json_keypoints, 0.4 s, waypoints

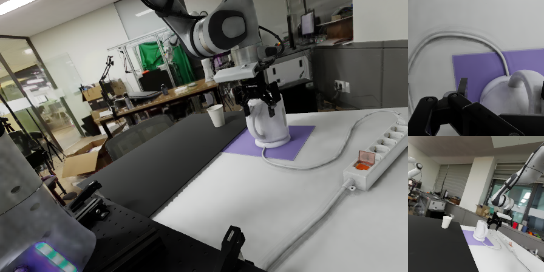R 594 -129 158, -1 1 -100, 15 99 0, 88. Camera 26 -420 391, 66 66 -36, 58 -76 -30
{"arm": {"points": [595.4, -129.6, 278.1, 586.2, -182.1, 157.9, 602.2, -75.7, 158.3]}}

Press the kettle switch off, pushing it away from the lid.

{"arm": {"points": [586.3, -135.7, 318.1, 578.1, -188.1, 197.8, 594.5, -81.9, 198.4]}}
